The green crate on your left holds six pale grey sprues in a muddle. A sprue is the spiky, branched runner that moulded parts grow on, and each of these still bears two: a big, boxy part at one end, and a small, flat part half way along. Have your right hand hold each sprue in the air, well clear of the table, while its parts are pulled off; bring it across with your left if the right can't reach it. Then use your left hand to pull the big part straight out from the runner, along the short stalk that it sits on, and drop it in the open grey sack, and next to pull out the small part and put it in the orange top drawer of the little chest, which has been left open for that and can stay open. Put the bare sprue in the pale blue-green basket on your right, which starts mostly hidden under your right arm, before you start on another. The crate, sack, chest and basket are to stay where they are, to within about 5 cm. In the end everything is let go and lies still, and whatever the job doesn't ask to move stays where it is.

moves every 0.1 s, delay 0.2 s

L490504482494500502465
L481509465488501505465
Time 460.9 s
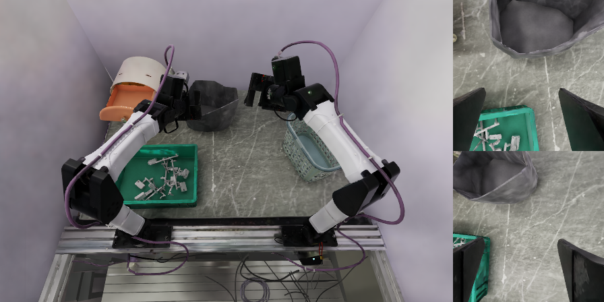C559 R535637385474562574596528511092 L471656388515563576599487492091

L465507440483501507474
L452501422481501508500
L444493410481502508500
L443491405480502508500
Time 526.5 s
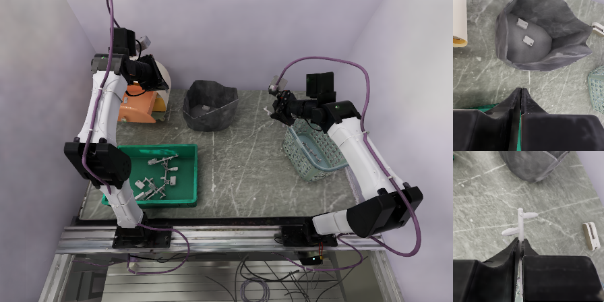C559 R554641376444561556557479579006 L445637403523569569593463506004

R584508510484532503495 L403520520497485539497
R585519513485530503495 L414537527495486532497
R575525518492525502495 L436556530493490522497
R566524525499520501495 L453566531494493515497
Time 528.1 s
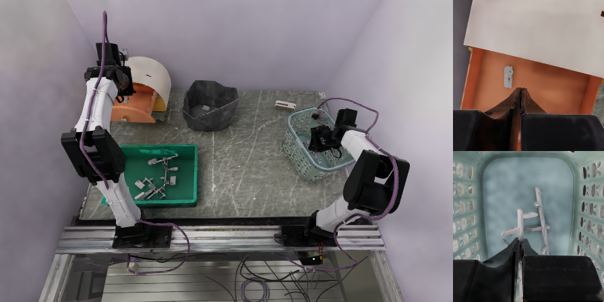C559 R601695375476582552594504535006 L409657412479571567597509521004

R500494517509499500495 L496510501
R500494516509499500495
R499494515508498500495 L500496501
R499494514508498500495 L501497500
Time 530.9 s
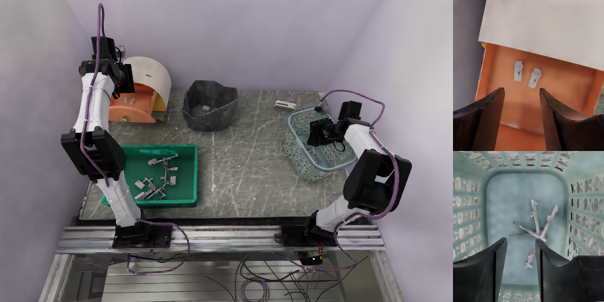C559 R601681379475580555593504536037 L409647408480572566598511518045

R466430489505490490500 L514449441515538494500
R443446483504484487500 L508482445515535496500
R431456479504480485500 L505507458515533498500
R424460480507478484500 L507545468509527497500
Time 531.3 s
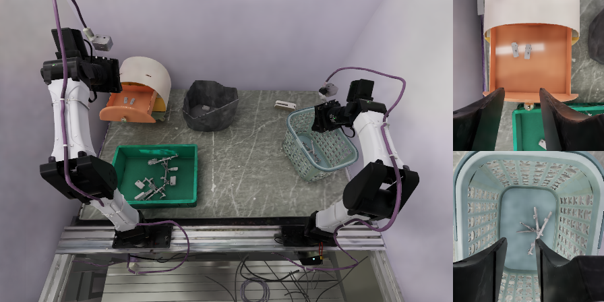C559 R594661380475578558591498542037 L410630391500564577600505495045

R423460484511477484500 L507564477505523496500
R422468488514477485500 L507561485503517495500
R422475490515477485500 L505548490502512495500
R421486490517477486500 L504521499505509497500
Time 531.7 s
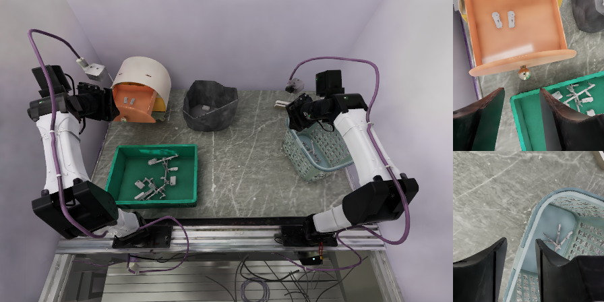C559 R566652375468579553574486566037 L410644374518562576597500477045

R419491494519476488500 L503505504506507499500
R416496498520476489500 L504497507506506499500
R414501500520475490500 L503497507505505499500
R411505501520475490500 L503500505503504498500
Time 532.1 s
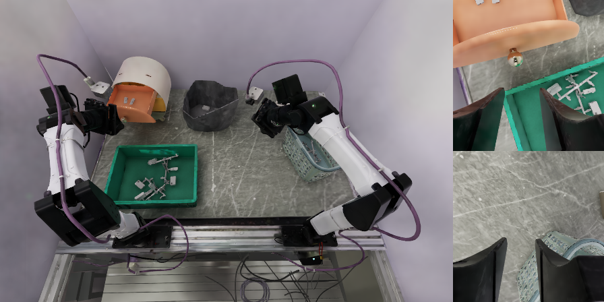C559 R534650366460577549546470584037 L410653372524561575596499471045

R409502502521475492500 L503501504502503498500
R408504503522476496500 L503502504502503497500
R408508503523477498500 L503502504502503498500
R416519501521478499500 L502503503
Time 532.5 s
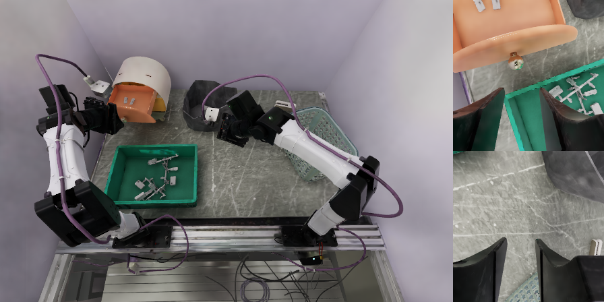C559 R505659361454577543516459590037 L411653372525560576595499470045

R420525500520479499500 L501503502
R427522502519482501500 L500503501
R432518503518483502500 L500503501
R437512503517485503500 L499504500
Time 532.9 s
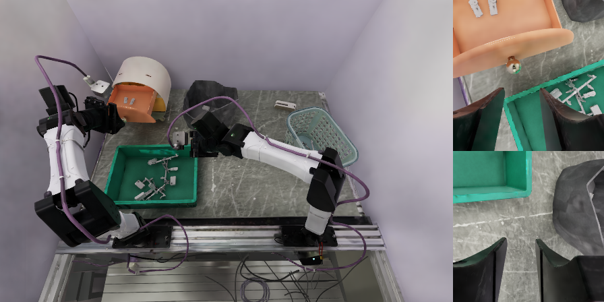C559 R485671357449576540494451587037 L411652373527558577595499468045

R440508504516486504500 L499504500
R445506503515487504500 L499503500
R449507502514488504500
R457512500512490502500
